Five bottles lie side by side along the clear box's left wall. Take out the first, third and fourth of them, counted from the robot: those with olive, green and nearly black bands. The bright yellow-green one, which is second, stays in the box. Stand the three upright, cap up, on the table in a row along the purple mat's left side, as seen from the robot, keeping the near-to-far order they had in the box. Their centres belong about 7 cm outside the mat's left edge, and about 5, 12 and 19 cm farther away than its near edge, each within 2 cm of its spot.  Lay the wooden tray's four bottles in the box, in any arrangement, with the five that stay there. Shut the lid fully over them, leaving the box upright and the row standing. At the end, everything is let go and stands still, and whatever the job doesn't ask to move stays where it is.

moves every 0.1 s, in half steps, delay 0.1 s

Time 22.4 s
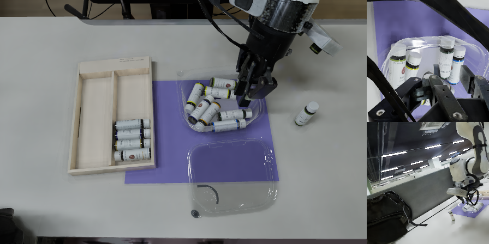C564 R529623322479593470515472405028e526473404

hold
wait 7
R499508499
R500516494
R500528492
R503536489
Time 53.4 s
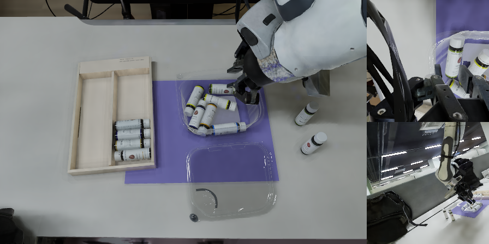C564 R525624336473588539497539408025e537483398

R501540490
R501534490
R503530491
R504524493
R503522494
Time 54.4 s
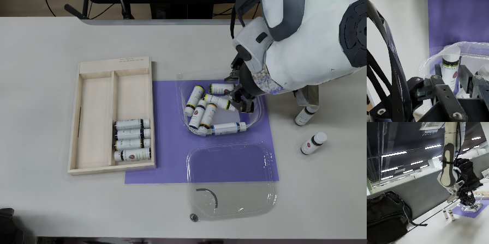C564 R524633337472588539497539408025e538487394

R503510497
R503506497
R504504496
R504504496
R503502497
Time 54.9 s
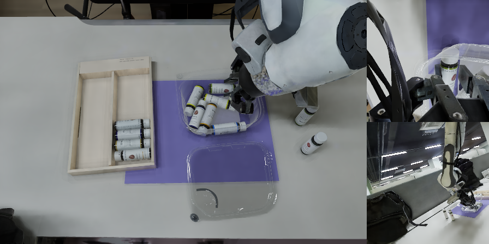C564 R525634337473588538497539408025e538488394

hold
hold
hold
R499498501501502501475
R499498501501500501475
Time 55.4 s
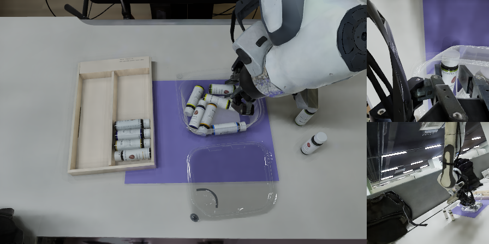C564 R525634336473588538496539408023e538489393

R499498501501500501477
R500498503501500501478
R500498503501500501478
R499498501
R499500501
R499500501
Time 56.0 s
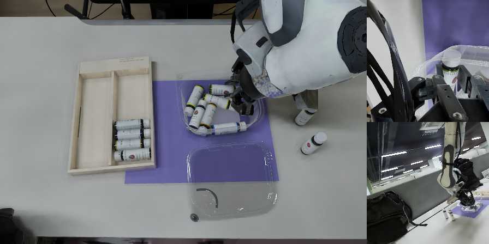C564 R525634336473588539496539408022e538489393

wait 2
R499490501
R499482501
R499468499
R499456496
R498438493
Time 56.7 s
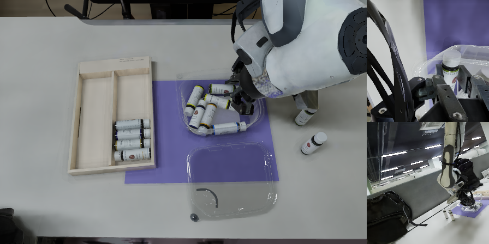C564 R525633336472588540495540408022e538488394

R497424492
R491402494
R486388497
R484366502499492504490
R484352504500486506490
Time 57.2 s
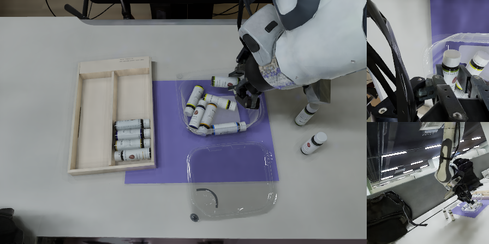C564 R525619334473587540494540409022e536482398

R487354510500484506490
R492362511502482507490
R492404514517444486490
R490444513532406464490
R490476513545376449490
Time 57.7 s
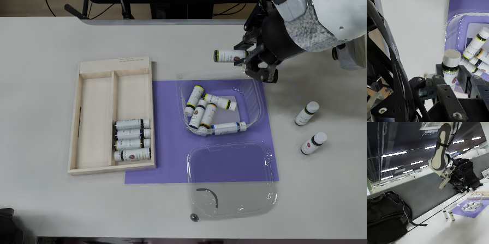C564 R525598334467586539513545412022e534474406

R487492513552362441490
R487496513553356437490
R487494510553358437490
R489492509539392454490
R490490510540390453490
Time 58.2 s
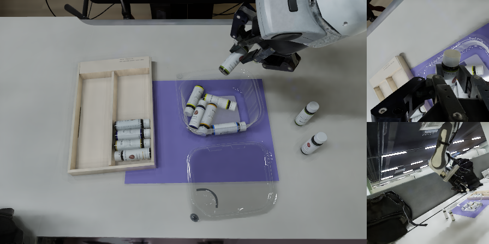C564 R524599334467586539583546468022e531473406

R492488509543380450490
R493488507549364441490
R492488506552358439490
R502486507542386460490
R514486505528418483490
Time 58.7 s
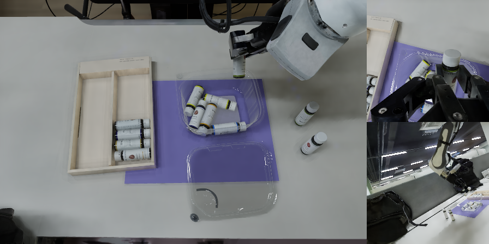C564 R525599335466586540589515544022e529473405

R534486505518436504490
R550488504514442517490
R558490501513444524490
R562494496513444527490
R562498491513446527490
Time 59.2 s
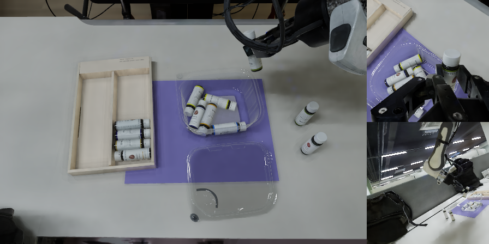C564 R533597337447578534568515572022e534474405

R559498488513446527490
R558498487513446527490
R558498487514446528490
R561496487514446528490
R563496486514448528490
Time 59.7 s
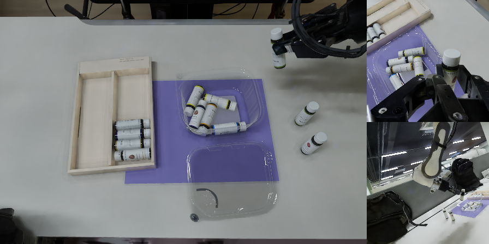C564 R545597337426565519540518590022e545479404

R563498486514448528490
R563498486514448528490
R558510484514446528490
R554518485516446530490
R545534485516448530490
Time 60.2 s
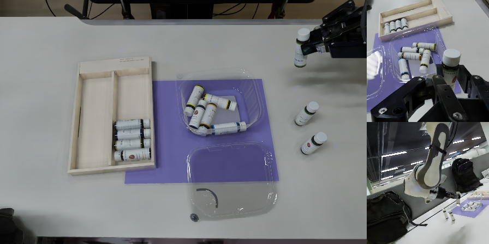C564 R556598337413550499508516598022e555485404

R538546484516448530490
R535554484516448530490
R532556484517448531490
R530560487516452530490
R527564487513456527490
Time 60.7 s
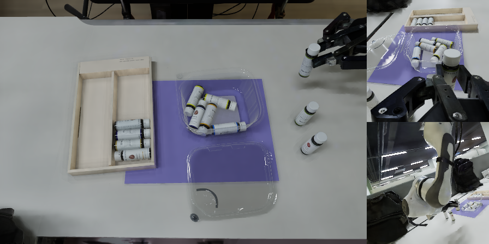C564 R563608336410536476477508597022e564494404

R518564487512466520490
R510560487509476514490
R507554484507484510490
R507540482506488506490
R507534482504490501490
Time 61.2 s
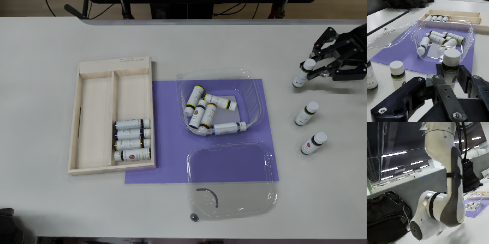C564 R564618336410528466465502594022e569502403

R508530483504492501490
R508528486503492500490
R510528487503492500490
R510528487503492500490
R510522487503490500490
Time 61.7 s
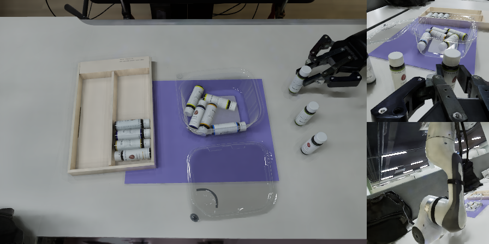C564 R563622336410528467465501594022e570506402

R510522487503490500490
R510524487503492497490
R511522489503492497490
R511518489503492497490
R510514490503492497490
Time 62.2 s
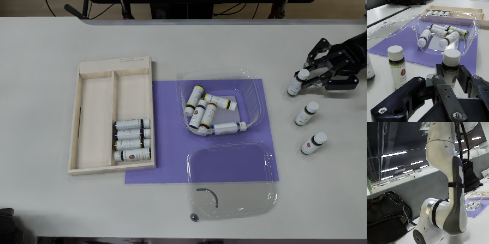C564 R563624335410527466465500594022e570508401

R510512490503492497490
R510512490503492497490
R510512490503492497490
R508508491501492499490
R506506494503494500490
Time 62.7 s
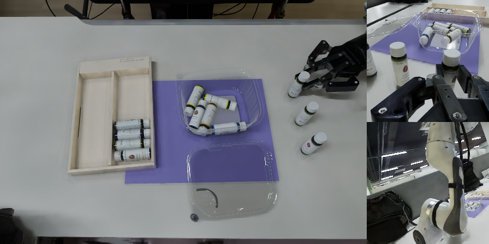C564 R564626334411528465464501593022e571509401

R501502499
hold
hold
hold
hold
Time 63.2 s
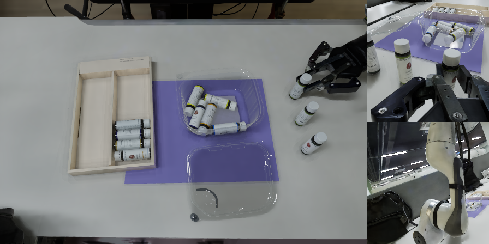C564 R565626334411528463462500592022e571509402

hold
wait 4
R496500501500500500514
R496500501500500500514
R499500501500500500514
R500498500499500499508
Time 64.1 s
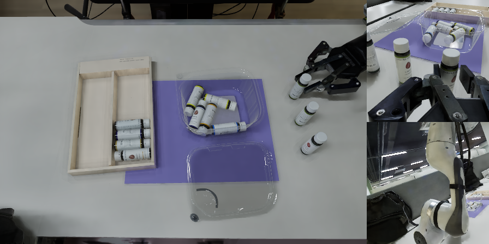C564 R564626334411528463461499592036e571509402

R514486503
R526478508
R537460514494504492500
R543446519493508485500
R541428524487516473500
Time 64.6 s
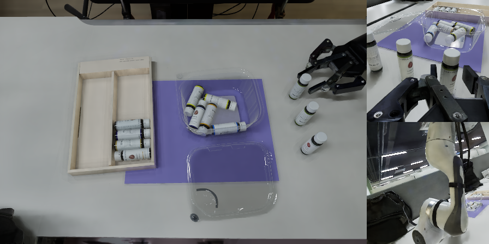C564 R568624334413530462461501592036e570505403

R534418528484522465500
R522418527481526456500
R509422525480528452500
R480432520481528451500
R456442516481528451500
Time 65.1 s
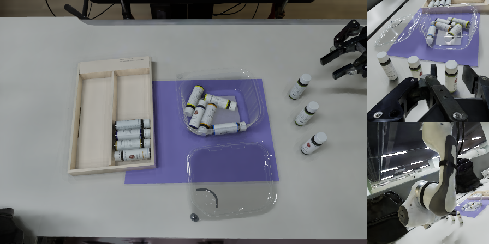C564 R573610335418547468474519595036e564491407

R444454515482528455500
R439460516483526458500
R458472520451548458500
R479484524420572456500
R497492525403588456500
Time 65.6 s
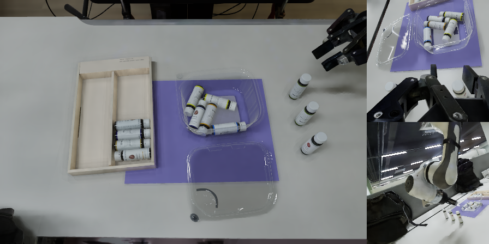C564 R563603333426562472502543590036e552478411

R506500523422570466500
R509500517416576466500
R507500513406586464500
R507496510396594460500
R507496510419574468500
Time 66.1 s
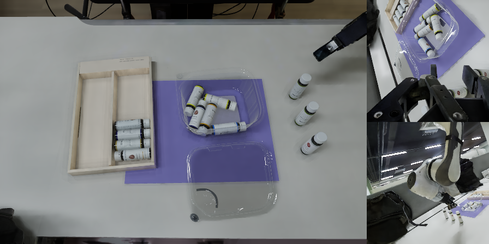C564 R563603335427563472550576541036e552476413

R507496510415578467500
R507496510405586463500
R506496508396594460500
R506496511419574468500
R506496511416578466500
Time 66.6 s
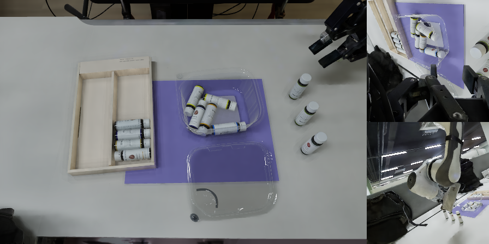C564 R564603335427563472569565468036e554475415

R482500507439560468493
R458502501456546468493
R431506497473532468495
R412504495480526466500
R415502495485522469500
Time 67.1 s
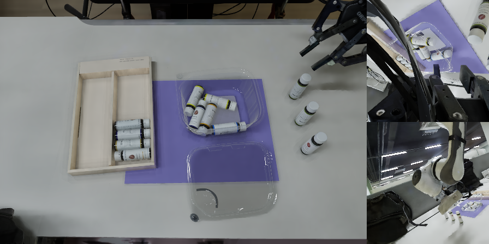C564 R556606333433569473565538434028e551473416

R414500494484518470500
R415500493483518469500
R424502492483516472500
R421502492484516470500
R416502491484516470500
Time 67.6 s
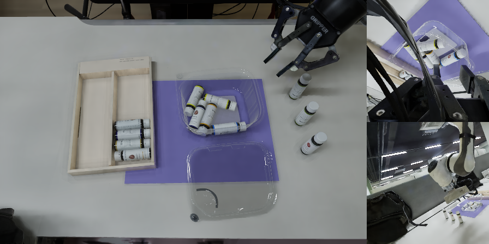C564 R540608331445579474563520425028e540467417

R422502488486516472500
R418502487486518472500
R415504484484518470500
R421504484484516473500
R416504483484516473500
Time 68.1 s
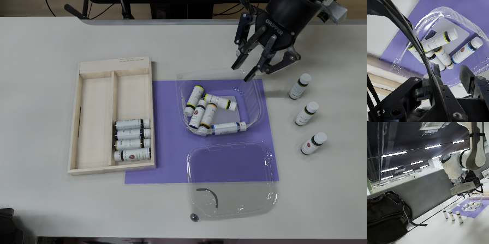C564 R524610329459587472558501419028e531465417

R415504481483518472500
R421504478484518473500
R415508478484518473500
R412512476486518472500
R416516474487516476500
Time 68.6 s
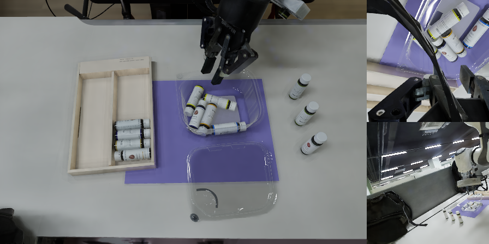C564 R509610328473590467549483414028e524465415

R412520470488518475500
R408522463486518475500
R412522456487516476500
R405526454486516478500e502568415
R403532450486516478500
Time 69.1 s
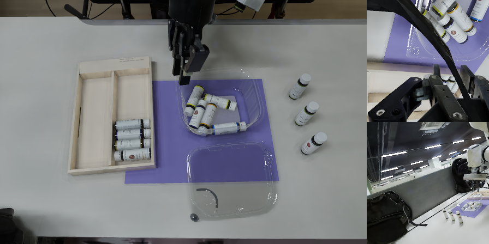C564 R493611327489592462534467412028e518470409

R410532452488514480500
R405534452488512480500
R398530450487512479500
R407530452488512478500e391560460
R423540450491510480500e391560469
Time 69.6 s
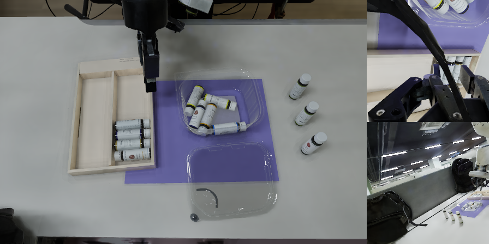C564 R478614324499589455519456412028e509478400

R441542448491508483500
R453540448493506487500
R467540451496504490500
R481542454497502494500e442544485
R488540455e445536494
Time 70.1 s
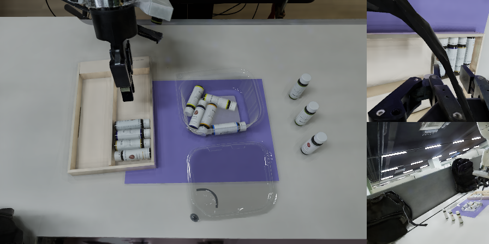C564 R470618320506587451511450414028e495484398

R488538461
R480536466
R478536468502500507500e459524499
R480538466503500508500e458524503
R480532469503500508500
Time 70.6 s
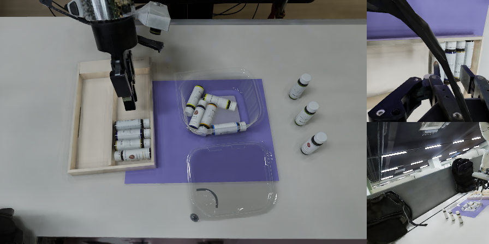C564 R471621317509586450509449414028e489487398

R477526475502500507500
R477522478502500507500
R479522479503500508500
R481522479503500508500
R483522480503500508500
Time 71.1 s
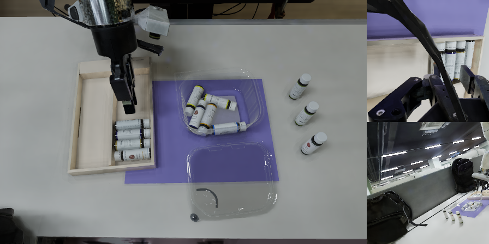C564 R470622316508586450509449414028e485488399

R484518482502500507500
R489514489
R491508494
R494504497
hold
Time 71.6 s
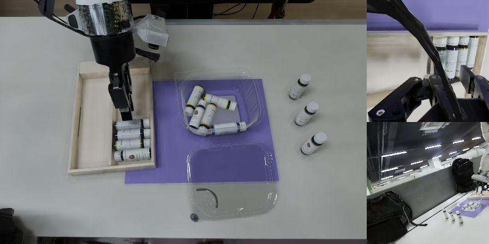C564 R468625314506587450511450414028e485489398

hold
R501496501
R503496503
R503498503
R504498504
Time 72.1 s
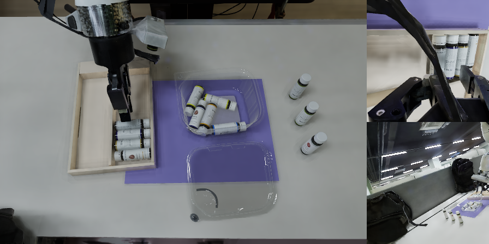C564 R468625314506586450510450414028e485490398

R504498504
R504498504
R503498506
R503508503
R503516500
R501526496501500499500e476518502
R503534494e467524502
R501530493
R494528494
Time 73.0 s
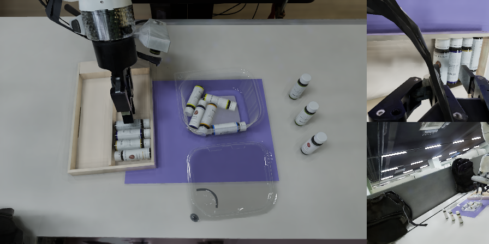C564 R469628314506587451510450414028e483491398

R494526494
R496520493e476518502
R497520492e476518502
R498520493
R496516499
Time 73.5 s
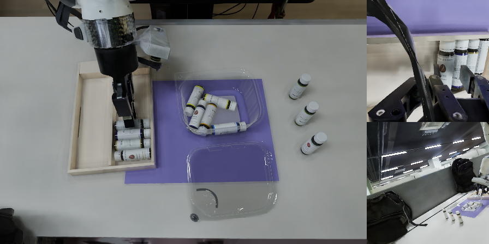C564 R469631313506587451510450414028e480493398

R497518500
R499518499
R499514496e484512502
R500510497e486510503
R500506497
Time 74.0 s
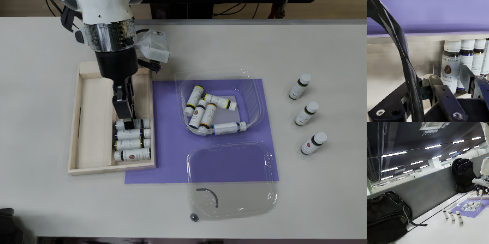C564 R469634313506587451510450414028e479495398

R497504500
R496504499
R496504499
R497504500
R499504499
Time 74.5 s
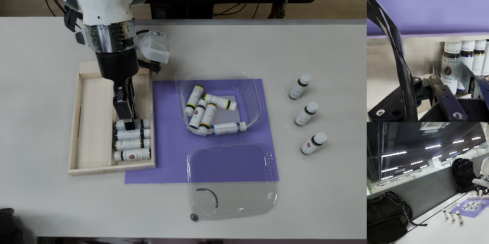C564 R469634313506587451510450414028e478495398

hold
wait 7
R499504499500500500471
R499504499500500500471
R499502499500500500475
R499502499500500500478e490502504
